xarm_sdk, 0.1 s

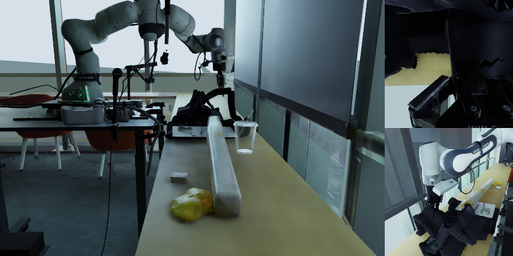R 674 255 184, 7 0 -100, 0 100 0, 30. Camera 512 -1566 365, 0 98 -22, 100 0 0
arm.set_servo_cartesian([674.2, 255.2, 183.7, 180.0, 4.3, -179.7])
arm.set_gripper_position(290)

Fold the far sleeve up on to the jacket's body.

arm.set_servo_cartesian([655.2, 256.0, 196.6, 179.7, 8.1, -179.3])
arm.set_gripper_position(1)
